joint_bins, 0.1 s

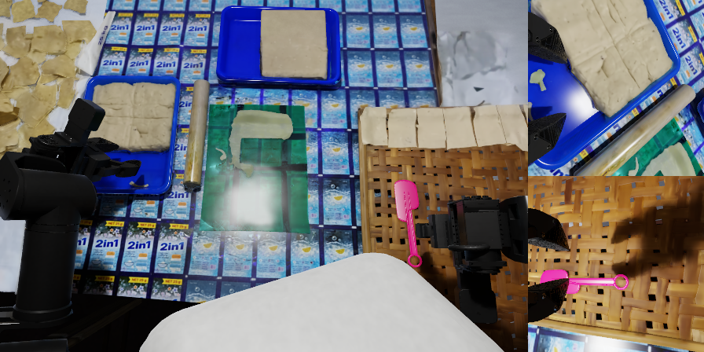R joints -3 -79 21 -137 43 -37 87, 268 -335 154, 17 -25 -95, 5 97 -24, 36. L joints -10 27 -2 -102 -30 60 -67, 488 332 66, 42 -28 -86, -60 -80 -3, 64. Camera 155 17 871, 32 -1 -95, -4 -100 0

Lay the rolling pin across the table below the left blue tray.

128 128 128 128 128 128 128 100 128 125 129 127 132 129 136 180
